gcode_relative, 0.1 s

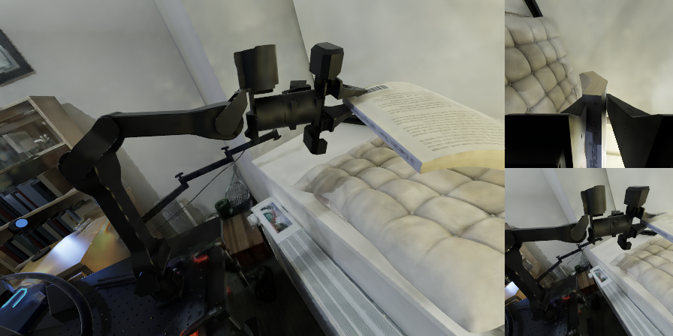R 547 -35 288, 96 -4 -26, 24 -29 93, 16. Camera 322 -384 411, -1 91 -42, 91 -17 -38

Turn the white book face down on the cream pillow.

G91 G1 X1.2 Y1.5 Z-3.9 A-0.7 B0.4 C0.5 S0.0
